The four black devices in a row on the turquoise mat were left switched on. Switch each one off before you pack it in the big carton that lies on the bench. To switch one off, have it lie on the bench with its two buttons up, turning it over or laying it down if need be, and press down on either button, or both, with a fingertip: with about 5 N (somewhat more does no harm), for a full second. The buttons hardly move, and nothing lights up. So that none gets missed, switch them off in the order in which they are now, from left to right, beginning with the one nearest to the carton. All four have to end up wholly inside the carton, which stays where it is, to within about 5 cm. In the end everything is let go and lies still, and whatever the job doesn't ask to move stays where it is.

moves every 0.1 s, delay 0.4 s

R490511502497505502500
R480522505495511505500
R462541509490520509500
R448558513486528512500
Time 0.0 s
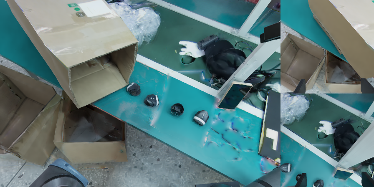C563 R586584331496587549599498511088 L402585317493587548600503508088

R436570515483535515500
R429578516481539517500
R425582517480541517500
R423584517480542518500
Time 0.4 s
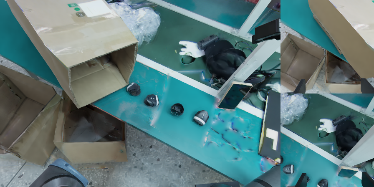C563 R583587332496588547600501506088 L402585317493587548600503508088

R422585517479542518500
R421585517479542518500
R421585517479542518500
R421585517479542518500
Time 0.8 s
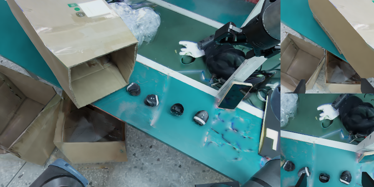C563 R566606337496594534595514471088 L402585317493587548600503508088

R421585517479543518500
R421585517479543518500
R420585518479543518500
R420585518479542519500
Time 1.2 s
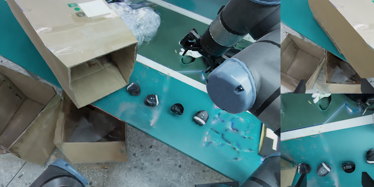C563 R547627341490598519576520438088 L402585317493587548600503508088

R424581517480540518500
R429577516481538517500
R441563513484531514500
R452552510487526511500
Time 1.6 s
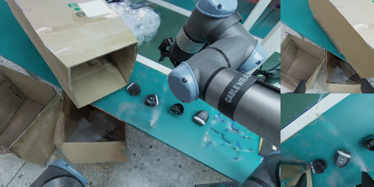C563 R527647346480598507546516412088 L402585317493587548600503508088

R468535506491517507500
R480521504495511505500
R489511502497506503500
R494505501499503501500
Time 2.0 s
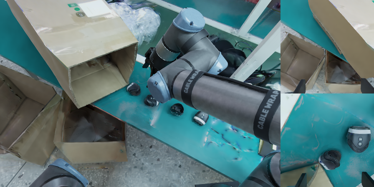C563 R510665350467595501514506401088 L402585317493587548600503508088

R497503500
R498502500
hold
hold
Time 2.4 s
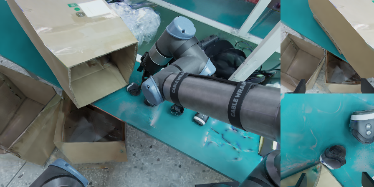C563 R504671351463593500503501400088 L402585317493587548600503508088

hold
hold
hold
R500504500500500507500
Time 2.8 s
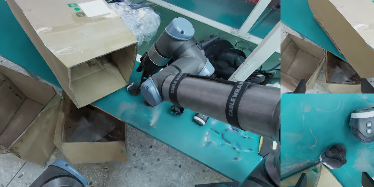C563 R503672351463593500501500400088 L402585317493587548600503508088

R499508499500501513500
R497517498500503524500
R497524498500504534500
R495528498500505537500
R495528497500505538500
R491529497500504530500
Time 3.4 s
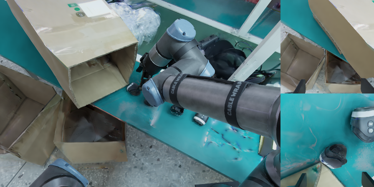C563 R503673351459591500501500400088 L402585317493587548600503508088

R486529497500503522500
R482528498500502514500
R480527499500501508500
R484520499500501504500
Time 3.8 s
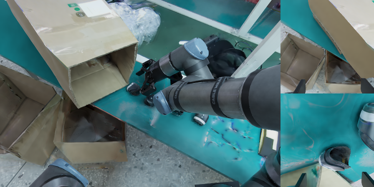C563 R501679351437578502498500400088 L402585317493587548600503508088

R488512500
R493507500500500501460
R497503500500500500460
R498501500500500500460
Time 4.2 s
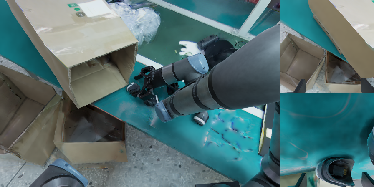C563 R497687351424565504495500400088 L402585317493587548600503508088

hold
R500500500500500500460
R500500500500500500460
R500500500500500500460
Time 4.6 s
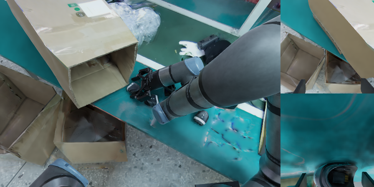C563 R495689351424564504495500400088 L402585317493587548600503508088

R500500500500500500460
hold
hold
hold
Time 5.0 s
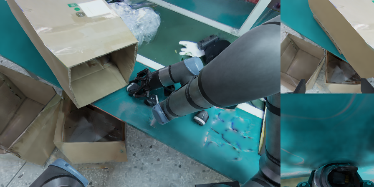C563 R495689351424565504495500400061 L402585317493587548600503508088

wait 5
R501488500
R502476501501500499490
R507473503503498490490
R513475505506496482490
R521482508509493471490
R528489511511491462490
R533492513513490455490
R537494514514489451490
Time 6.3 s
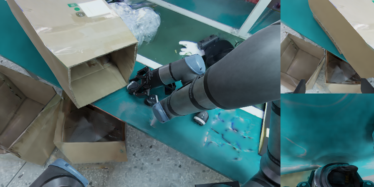C563 R496685351425566504495501400061 L402585317493587548600503508088

R539495515515489449490
R540494515515488448490
R540494516515488448490
R540493517515488448490
